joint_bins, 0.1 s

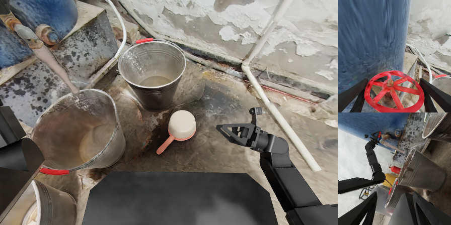R joints 6 19 7 -79 -109 42 68, 424 -142 369, 30 94 15, 39 2 -92, 56. L joints 32 -30 22 93 27 -13 -57, 658 483 654, 97 11 -23, 12 -99 -1, 78. Torso joints 300. Base. Camera 220 24 823, 50 2 -87, 1 -100 -1

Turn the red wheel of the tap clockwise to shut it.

128 128 128 128 128 128 128 143 128 123 129 121 141 116 129 158 128 128 128 128
